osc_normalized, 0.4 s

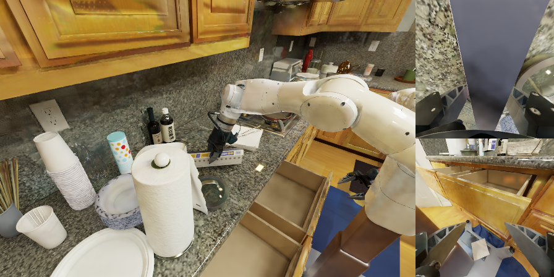R 79 -155 -100, 72 48 -50, 55 -83 0, 78. L 636 187 62, 24 24 -94, -69 73 1, 50. Camera 290 682 580, 48 -67 -57, -81 -58 0

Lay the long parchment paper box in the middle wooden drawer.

[0.000, 0.000, 0.000, 0.000, 0.000, 0.000, -1.00, -0.371, -0.254, 0.113, 0.003, -0.005, 0.113, 0.01]
